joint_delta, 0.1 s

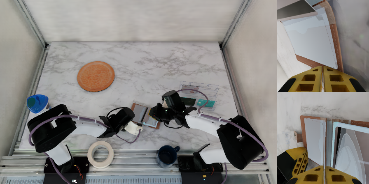R joints 33 78 29 -2 -23 59, 232 -82 48, 29 63 -72, -22 -69 -69, 1. L joints -57 95 34 11 -21 76, 239 25 13, 60 -33 -73, -57 46 -68, 0. Camera -164 -6 944, 51 -2 -86, -1 -100 1

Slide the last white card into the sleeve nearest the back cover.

R498508496512493500499 L494508493476512495500
